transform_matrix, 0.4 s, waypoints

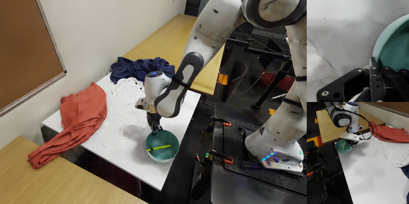R 493 26 55, -12 11 -99, -72 68 16, 3. Camera 401 503 739, 17 -71 -69, -95 -30 8
matrix: -0.685 -0.719 -0.117 0.493 -0.729 0.675 0.112 0.026 -0.001 0.162 -0.987 0.055; gripper: 0.003

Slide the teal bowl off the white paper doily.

matrix: -0.689 -0.714 -0.126 0.494 -0.725 0.679 0.119 0.027 0.001 0.173 -0.985 0.053; gripper: 0.040
